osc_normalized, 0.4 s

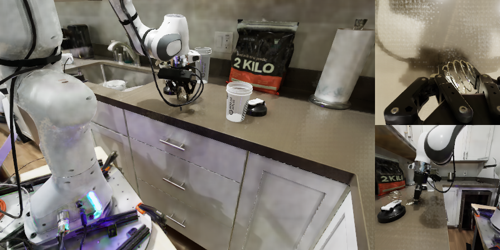R 506 168 15, 18 12 -98, -54 84 0, 42. Camera -22 -502 368, 55 66 -51, 77 -64 0

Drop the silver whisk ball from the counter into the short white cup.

[-0.035, -0.047, 0.174, 0.001, 0.000, -0.005, 0.96]
